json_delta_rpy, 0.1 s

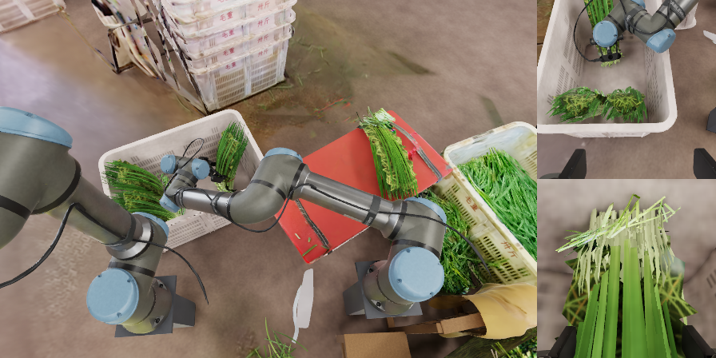R 608 192 171, 32 -51 -80, 84 54 -1, 88. L 302 675 666, 20 -53 -82, -93 -36 0, 88. Camera -119 -15 1387, 48 -1 -88, -7 -100 -2

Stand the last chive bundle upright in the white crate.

{"right": {"position": {"x": -5.6, "y": 6.1, "z": 19.2}, "rotation": {"roll": 0.7, "pitch": 0.7, "yaw": -1.8}}}
